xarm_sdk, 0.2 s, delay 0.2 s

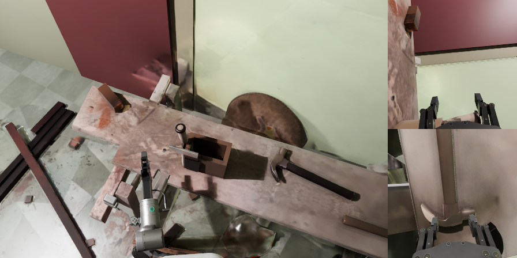R 194 -745 92, 25 13 -96, 90 -39 18, 50. L 475 143 168, 100 9 2, -1 -1 100, 61. Camera 48 10 1171, 47 -3 -88, -4 -100 1
right.set_servo_cartesian([193.8, -744.9, 91.6, 169.3, -12.1, 68.9])
right.set_gripper_position(592)
left.set_servo_cartesian([474.8, 142.7, 167.7, 89.1, -0.3, 95.3])
left.set_gripper_position(720)

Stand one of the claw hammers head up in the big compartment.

right.set_servo_cartesian([187.7, -755.6, 85.3, 170.0, -10.2, 69.2])
right.set_gripper_position(591)
left.set_servo_cartesian([474.8, 142.8, 167.6, 89.1, -0.3, 95.2])
left.set_gripper_position(722)
